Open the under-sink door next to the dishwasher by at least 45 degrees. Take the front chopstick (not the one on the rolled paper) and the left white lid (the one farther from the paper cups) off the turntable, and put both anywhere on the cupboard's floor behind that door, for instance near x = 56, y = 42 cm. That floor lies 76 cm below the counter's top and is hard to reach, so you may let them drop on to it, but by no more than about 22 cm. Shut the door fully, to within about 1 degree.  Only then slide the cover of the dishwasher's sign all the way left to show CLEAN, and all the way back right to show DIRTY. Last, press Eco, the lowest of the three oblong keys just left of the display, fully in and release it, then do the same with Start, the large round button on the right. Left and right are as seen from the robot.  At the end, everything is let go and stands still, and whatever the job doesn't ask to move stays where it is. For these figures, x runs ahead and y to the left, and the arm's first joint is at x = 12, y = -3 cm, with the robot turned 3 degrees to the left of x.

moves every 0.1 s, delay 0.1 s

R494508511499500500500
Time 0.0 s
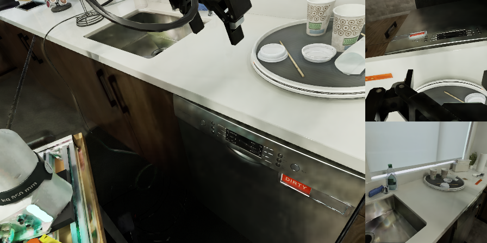C543 R504548341525596509443507582087e369470320

R488516522497501500500
R483523533496501499500
R486519529496501498500
R484519528496501497493
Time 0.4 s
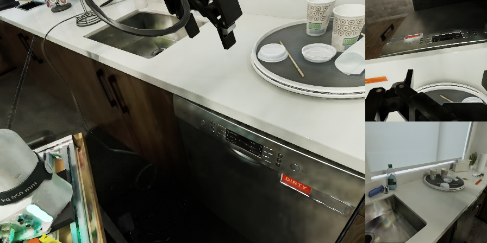C543 R501552347523597507443508582087e368470321

R483519527496501497493
R480521530496501497495
R483516524496501497500
R482517526496501497500
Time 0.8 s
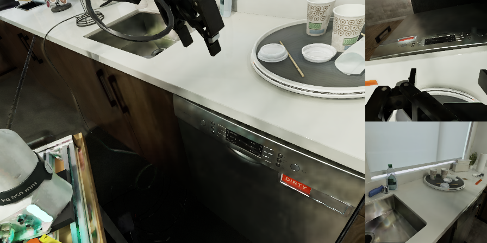C543 R496559356524597503444511582080e367470323

R482518527497501497500
R479521531497500497500
R483517524497500497500
R482518525497500497493
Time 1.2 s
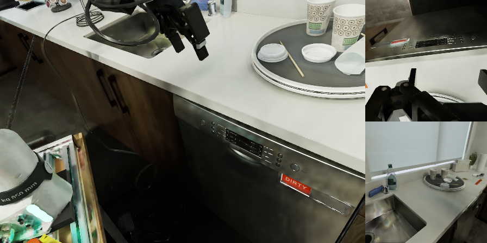C543 R491566365524597500444514582080e367470324

R482519526497501497493
R480522530497500497495
R484518524497500498500
R484520525497500498500
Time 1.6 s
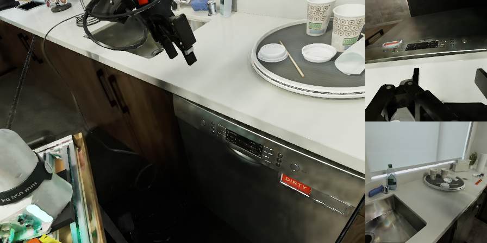C543 R485572373525597497444517581073e366470325

R484521527497500498500
R482525531497500498500
R485520526
R484521526498500498493
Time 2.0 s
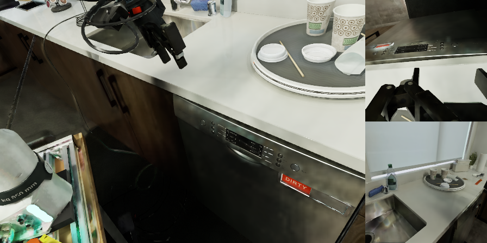C543 R479578381525597495444519580073e367470328

R483522527498500498493
R481525531
R484521526
R483522526
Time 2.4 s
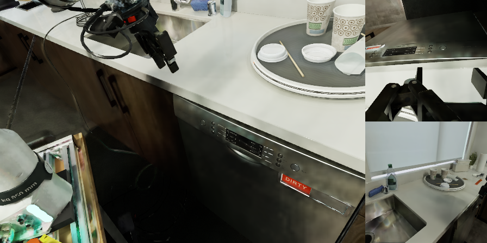C543 R473585388526596493444521580066e370469330

R483522527499499498500
R480525531
R483521526
R482522527499499499493
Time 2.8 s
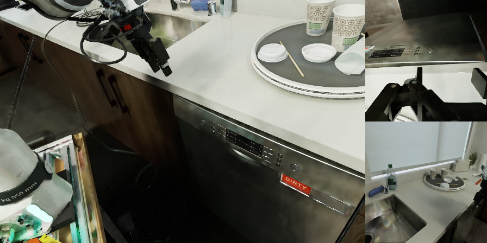C543 R467591396527596492443522579066e373469334

R481523527499499499493
R478525531
R483520526
R482521528500499500500
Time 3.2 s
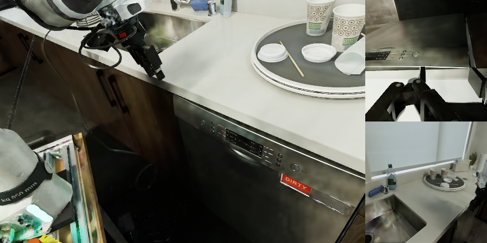C543 R460598403527596491443523578058e377469338

R482521530
R479524535500498499500
R483519530
R482521531501499500493
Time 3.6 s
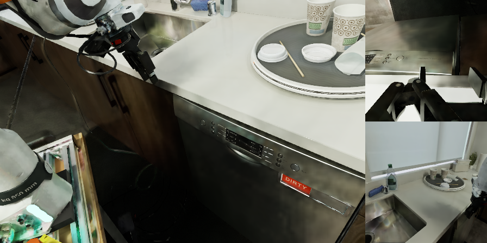C543 R453604410528596491441524577058e381469342

R482521532502499500493
R479524535
R483520530
R482521531502499501500
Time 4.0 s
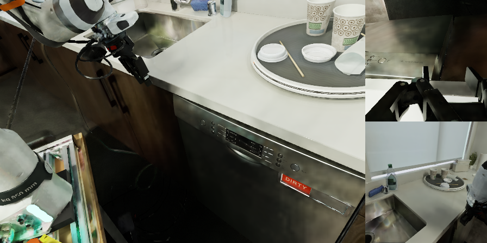C543 R447611417528596492440524577051e387470346

R481521533502498501500
R477523536502498500500
R480519531
R478520532502499501500
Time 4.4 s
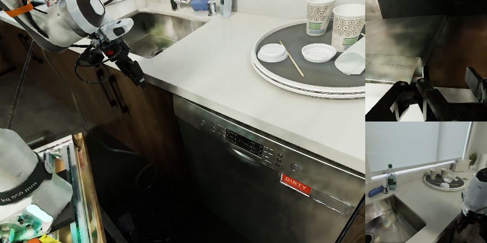C543 R440617424528596493439523576051e395471351

R477520533503499500500
R474522535503498500500
R479519529
R478519530502498500500
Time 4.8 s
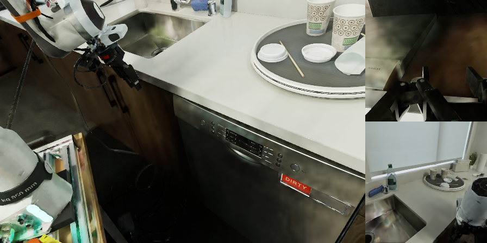C543 R432622432528596497437521575051e402474356

R478519531502498499500
R475521534503498499500
R481518528
R480518528502499498500
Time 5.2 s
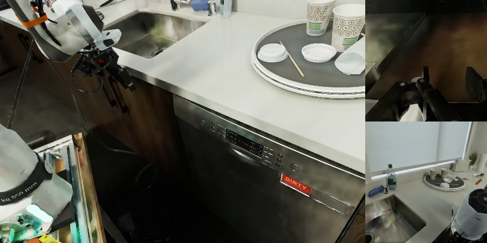C543 R424628440527596501435518574051e407478362

R479517530503499498500
R475518534504498497500
R481515528503499497500
R479515529503498497500
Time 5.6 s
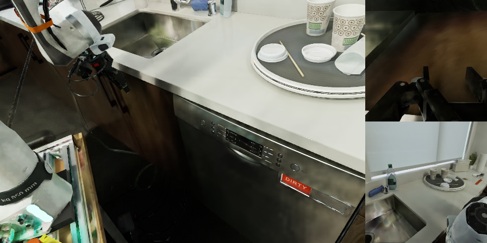C543 R415632447527596505433515573051e410482369

R478514531504498497500
R475515534505498496500
R480512528504498496500
R478511530505498496500
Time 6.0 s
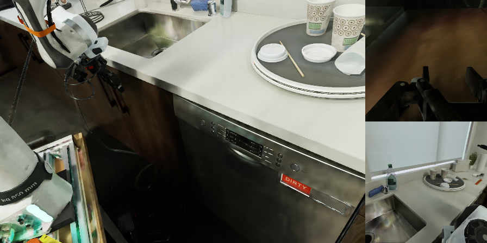C543 R407636454527596510431512572051e410486375

R476509532507498496500
R473508536508498495500
R479506530507498496500
R477503531507498495500
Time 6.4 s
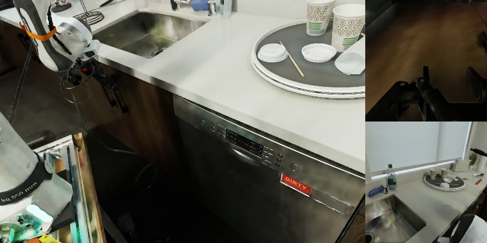C543 R398639462528594516429509570051e408490381

R476500533509498495500
R474498535510498494500
R478498530509498495500
R481495527508499495500
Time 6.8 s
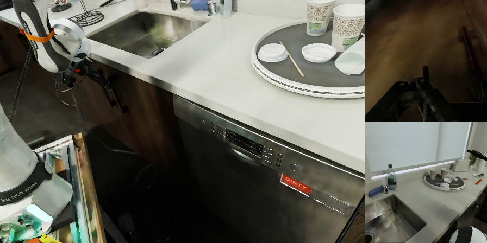C543 R389639469530592525428505569051e405492385

R486493524508499495500
R489492523508499495500
R491492520507500495500
R492493517506500496500
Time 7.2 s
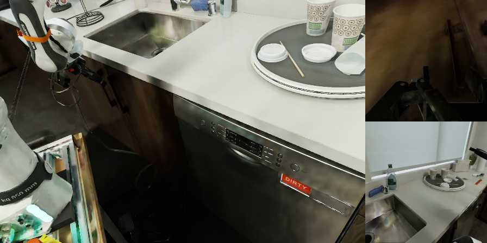C543 R383637475532589532426502568051e402493387

R494494515505500496500
R495495514504500497500
R496496513504500497500
R496496513504500497500
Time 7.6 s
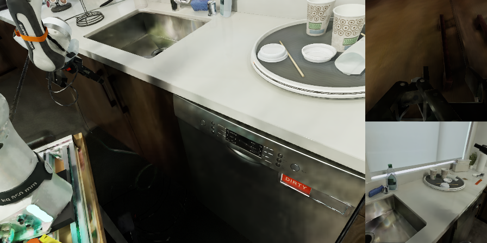C543 R380635478533588535426501567051e400493388

R496496512504500496500
R497497510504500497500
R499498509503500497500
R501498507502500497500
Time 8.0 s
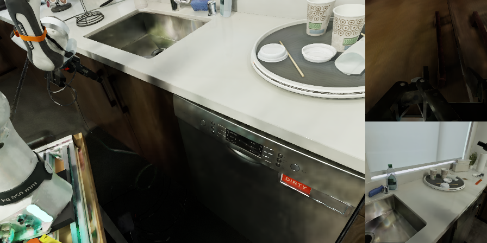C543 R379634479534586537426500567051e399493389

R503499507502500498500
R502499506
R502499506
R501500505
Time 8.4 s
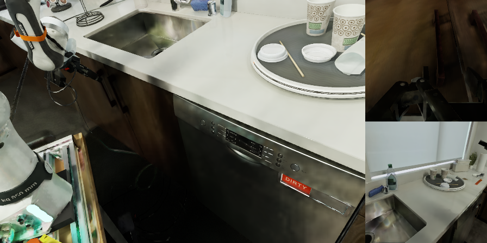C543 R378634480534586538426500567051e399494389

R501500503
hold
hold
hold
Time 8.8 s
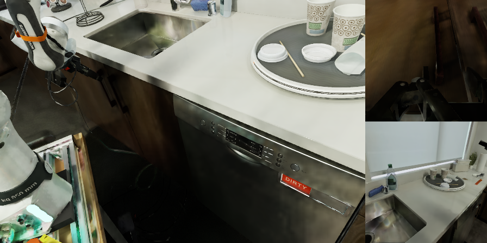C543 R379634481535585539426500567051e398494389

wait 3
R508509508501500498500
R517518516502500497500
R516519516502500497500
R516523517502500498500
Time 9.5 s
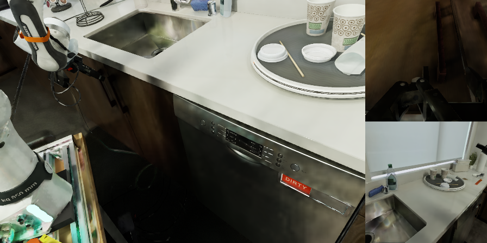C543 R382636483537583541426500567051e398496391

R515524518502500498500
R513520517
R510517516502500499500
R505511511
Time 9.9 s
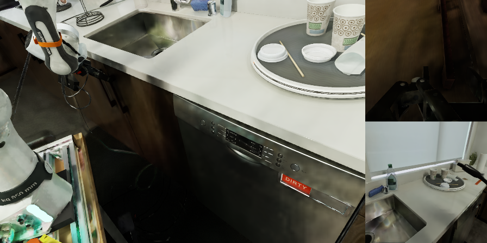C543 R387642487539582542426501567051e400501395

R501506507
R499502504
R499500502
R499499501501500500460
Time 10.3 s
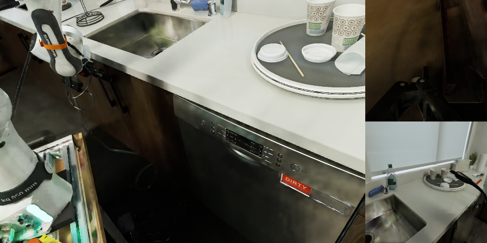C543 R388644489539581543426500567051e401504397

R500500500500500500460
R500500499500501500460
R500500499500501500463
R500500499500500500473
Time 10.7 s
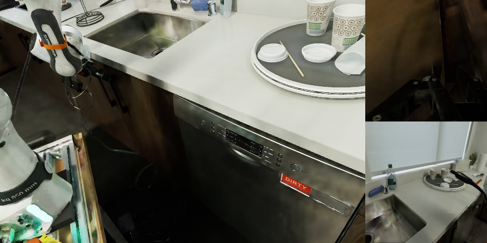C543 R388644490539581544426500567027e400504397

R500500499500500500483
R500500499500500500488
R500500499500500500488
R500500499500500500488
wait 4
R496500494499498501490
R491500489498496501490
R482501477496492503490
R473501465494488504490
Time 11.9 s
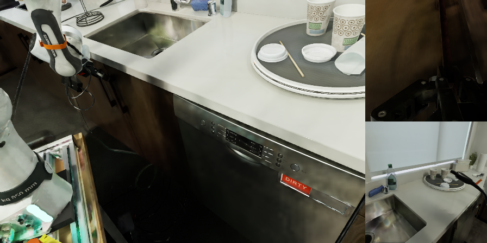C543 R387644489539581544425500567013e400503396

R475501466494489505490
R472501460493487505490
R471501455492486506490
R470501453492485506490
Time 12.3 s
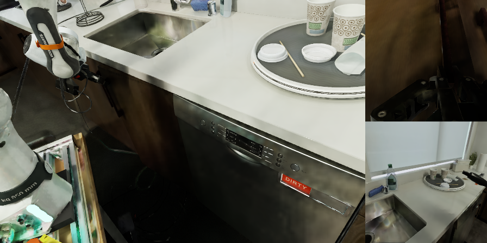C543 R382644482534583544420501560013e399500394

R470501448491484507490
R471501445490483507490
R471500444490483507490
R474500441490482506490
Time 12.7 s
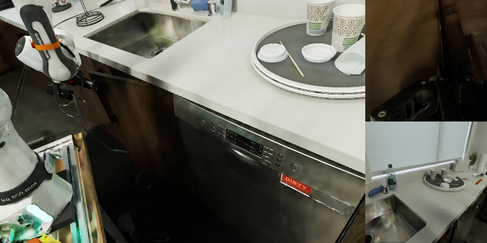C543 R375644471525587543413501549013e399496391

R476500440490482506490
R477500439489482506490
R480500438489483505490
R482500438489483505490
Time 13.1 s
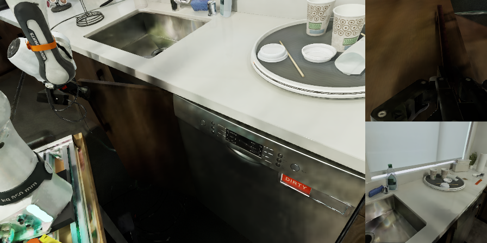C543 R370644459517590540407501537013e399492387

R484500438489483504490
R487499437489483504490
R489499436489483503490
R491499436490483503490
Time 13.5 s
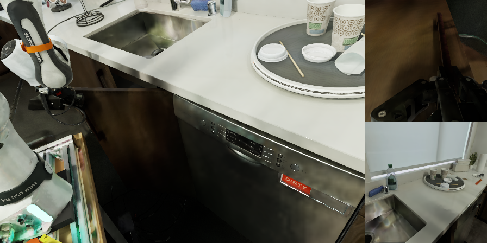C543 R366644443509594533402501521013e398488383

R494499436492483503490
R497499439494483502490
R498499444495485502490
R500499453497488501490
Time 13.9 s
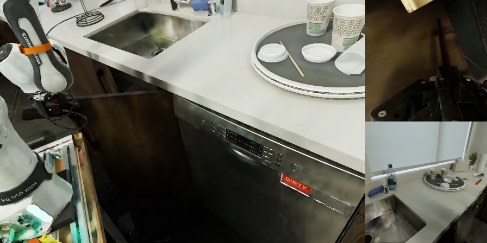C543 R364645428503596528400501505013e398485379

R501499460497491501490
R502499466498493501490
R502499470498494501490
R502499474498495501490
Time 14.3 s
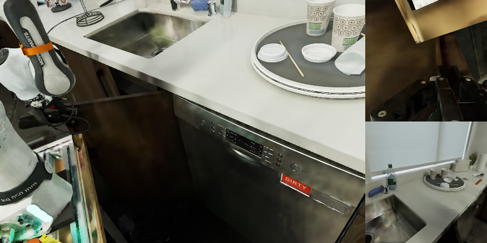C543 R364645418500596527400501496013e399483376

R502499477498496501490
R502499479498496501490
R502499480499497501490
R502499480499497501490
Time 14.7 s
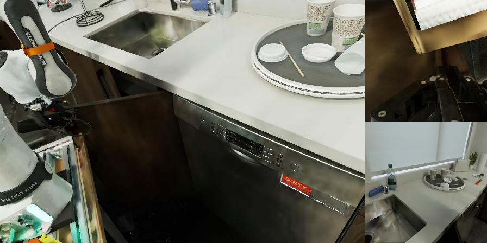C543 R365645414499596527400501492013e399482375

R502499481499497501490
R502499485
R502499488
R502499490
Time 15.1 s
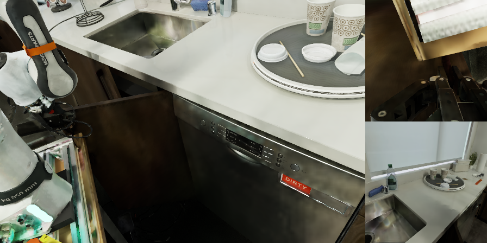C543 R365645412498596527401501489013e400482374

R501499491
R501499491
R501499492
R501499492
R501499492
R501499492499500501523
R501499492499500501523
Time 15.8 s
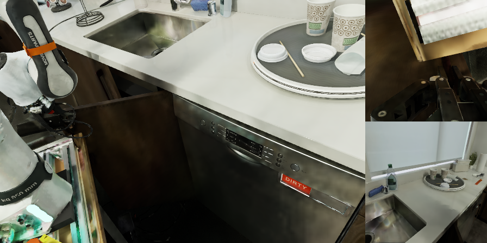C543 R365645411498596527401501489013e400482374

R501499492499500501522
R501498495499500501512
R500497499
R499497501
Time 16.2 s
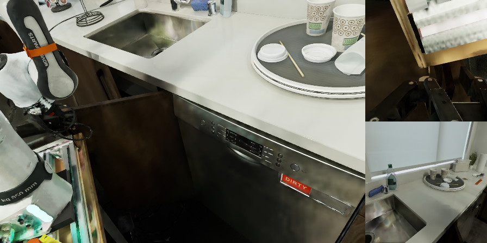C543 R366645409498597526401500489036e401482374

R498497502
R499498502
R499498501
R500498501
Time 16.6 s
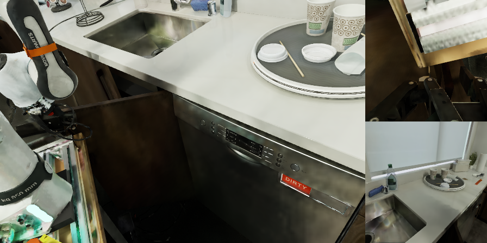C543 R365645409497597526401500489036e401482373

R500498502
R501498502
R499487500500500495500
R496475498499500490500
